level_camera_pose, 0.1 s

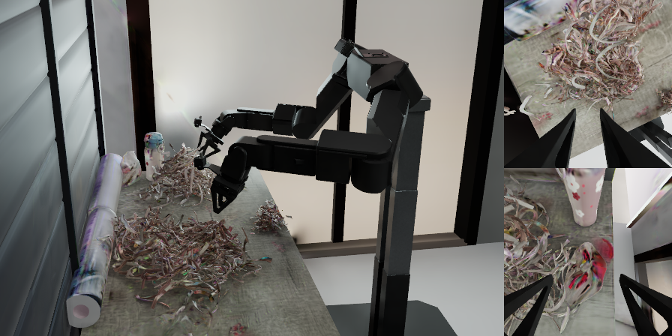R -200 757 2257, -62 77 -15, -24 0 97, 99. L -83 621 1416, -35 93 12, 29 -1 96, 35. Camera 848, 0 34 94, 100 0 0
R450689814438577485476500597099 L479655604465593512529499596035

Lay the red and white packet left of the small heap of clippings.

R450691814437577485477500597099 L479655604465593512529499596036
